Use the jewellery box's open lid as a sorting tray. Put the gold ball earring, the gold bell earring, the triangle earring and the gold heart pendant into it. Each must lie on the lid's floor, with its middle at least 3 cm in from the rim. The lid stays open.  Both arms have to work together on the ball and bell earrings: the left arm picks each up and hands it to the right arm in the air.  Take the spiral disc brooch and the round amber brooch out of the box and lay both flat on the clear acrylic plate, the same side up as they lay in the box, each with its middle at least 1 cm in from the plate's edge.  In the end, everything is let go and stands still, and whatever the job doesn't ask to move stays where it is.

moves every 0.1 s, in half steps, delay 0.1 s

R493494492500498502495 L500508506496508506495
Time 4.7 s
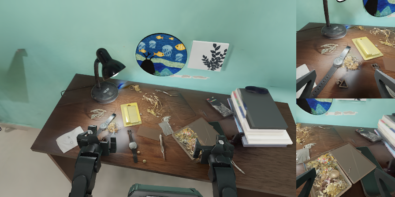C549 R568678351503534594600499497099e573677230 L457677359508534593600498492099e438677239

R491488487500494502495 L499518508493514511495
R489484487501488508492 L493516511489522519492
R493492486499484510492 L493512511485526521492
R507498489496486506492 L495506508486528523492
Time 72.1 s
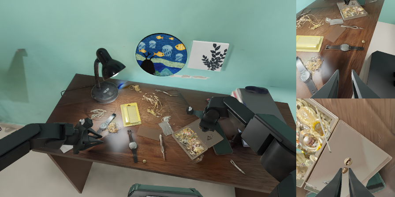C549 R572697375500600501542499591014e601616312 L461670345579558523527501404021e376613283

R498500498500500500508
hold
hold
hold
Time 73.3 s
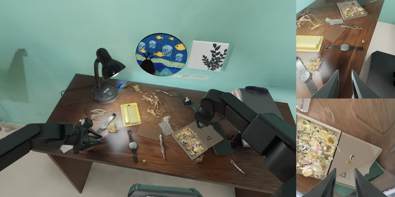C549 R564685374500600500564500577030e604615311 L461670345579558523527501404021e376613283

R443494494500532506500e491498509
R446492496500526500500
R442492502502524504500
R446500502502522506500
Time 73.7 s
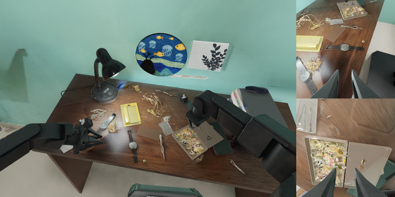C549 R555685373498600500581502559030e602617312 L461670345579558523527501404021e376613283

R460508497498518506500e483498511
R478510498500512504500e489490511
R498508504502504496500
R501500512504502496500
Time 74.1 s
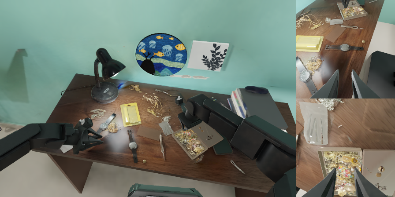C549 R550690371495600498586505551030e598618313 L461670345579558523527501404021e376613283

R499496512
R499502510502504498500
R505506510502506498500e491482513
R503506510502504498500e491478513
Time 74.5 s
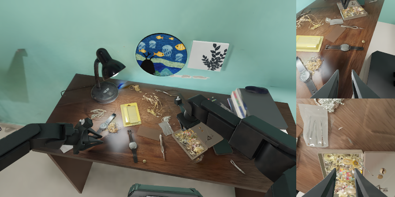C549 R548692371495600499587505549030e597618314 L461670345579558523527501404021e376613283

R507500510502502494500
R505492518504504498500
R503490514
R505490514
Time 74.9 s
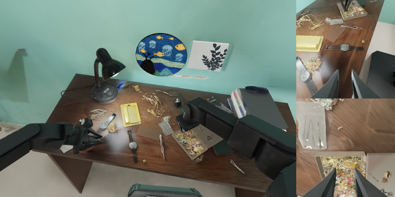C549 R549693371496600499587504549030e596617315 L461670345579558523527501404021e376613283

R505490512
R505490512
R505490512
R503490512
R503492508
R500496504
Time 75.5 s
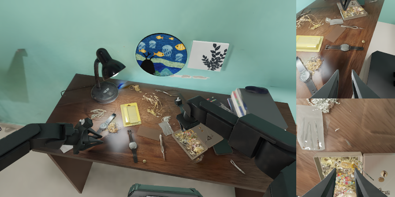C549 R549692372497600500588503548030e596616315 L461670345579558523527501404021e376613283

hold
hold
R500506500502502498500
R500514500
R498520496500500496500
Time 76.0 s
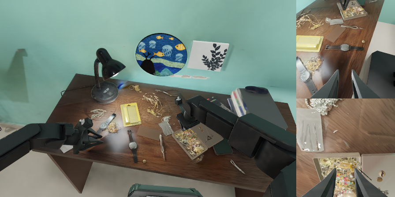C549 R550692373497600501588502547030e596616315 L461670345579558523527501404021e376613283

R500518494
R502520494498502498500
R504524494e492498505
R503524492e492496505
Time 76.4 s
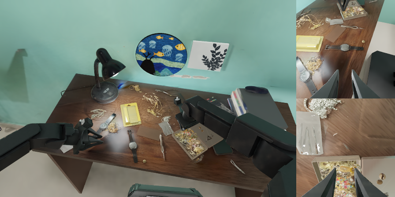C549 R549695374498600502589501546030e594616316 L461670345579558523527501404021e376613283

R503516490496500496500
R502504502
R502506500
R502504498
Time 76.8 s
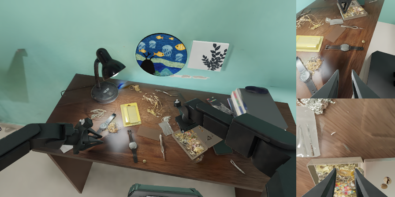C549 R549697373500600501589500546030e593616316 L461670345579558523527501404021e376613283

R502504498
R500504496
R502504498
R502504498
R502504498
R502502498
hold
R500502498
R500502498
hold
R500502498500502498495
R500502498500502498495
R500502498500500500492
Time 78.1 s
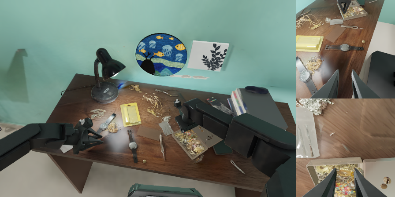C549 R549697373500600501589499546026e593616317 L461670345579558523527501404021e376613283

R502500500500500500492
R504500500500500500492
R504500500500500500492
R504500500500500500493
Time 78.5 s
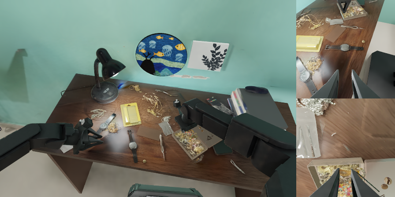C549 R549697373500600501589500546019e593616317 L461670345579558523527501404021e376613283

R504500500500500500495
R502500500500500500495
R500488500500500500506
R500478502
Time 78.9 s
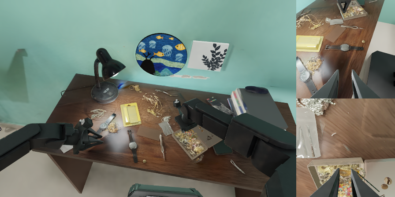C549 R549697373500600501589499546019e593615317 L461670345579558523527501404021e376613283

R480450499500492500500
R462420503502486502500
R436430506506482506500
R426460503506484506500
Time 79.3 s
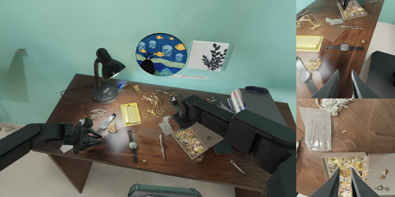C549 R544687373501600501586499551019e592613318 L461670345579558523527501404021e376613283

R417484494502484504500e454484525
R427488493500484502500e460482523
R430484499502484500500
R432486505504486502500
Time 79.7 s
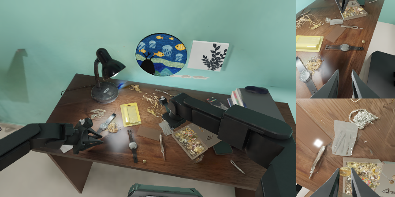C549 R533687371500600499582501557019e586610321 L461670345579558523527501404021e376613283

R418492500502482502500
R438492500502488502500
R450506504504490502500
R458520505504488500500e455496511
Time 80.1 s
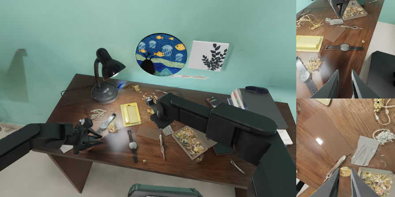C549 R520687370498600500576501566019e577611324 L461670345579558523527501404021e376613283

R456526503500490500500e449500512
R450520498500488500500
R466502504502494502500
R490512505
